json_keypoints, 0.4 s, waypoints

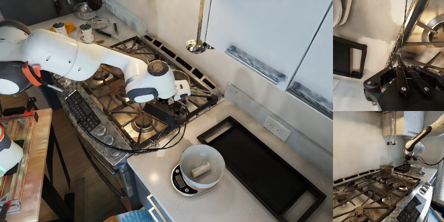R 753 7 122, 26 18 -95, -67 74 -4, 3. Camera 556 -677 940, 15 65 -74, 98 -21 1
{"arm": {"points": [721.7, -14.5, 236.2, 760.5, -1.3, 122.8, 745.1, 15.6, 121.8]}}

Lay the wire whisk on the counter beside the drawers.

{"arm": {"points": [746.7, -58.5, 181.9, 770.5, -54.1, 63.9, 758.3, -38.3, 63.7]}}
